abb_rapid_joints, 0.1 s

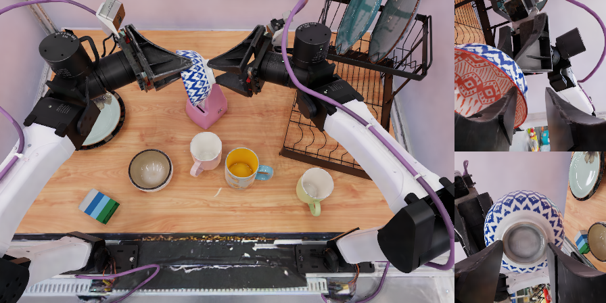R joints 24 89 75 1 -40 76, 352 -4 324, 43 88 -19, 1 -22 -98, 45. L joints -17 77 66 10 44 -69, 327 60 372, 49 -87 -1, -29 -18 94, 30. Camera -28 -12 819, 37 -2 -93, -1 -100 2
T_ROB_R: MoveAbsJ [24.2,89.1,75.1,0.8,-39.5,75.7], vmax, fine, tool0;
T_ROB_R: g_MoveTo 45.3;
T_ROB_L: MoveAbsJ [-16.8,76.7,66.4,9.7,43.8,-69.0], vmax, fine, tool0;
T_ROB_L: g_MoveTo 30.3;

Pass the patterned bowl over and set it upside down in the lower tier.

T_ROB_R: MoveAbsJ [24.0,88.6,74.8,1.6,-38.9,75.9], vmax, fine, tool0;
T_ROB_R: g_MoveTo 0.0;
T_ROB_L: MoveAbsJ [-15.2,75.4,65.5,8.6,45.1,-68.9], vmax, fine, tool0;
T_ROB_L: g_MoveTo 30.0;
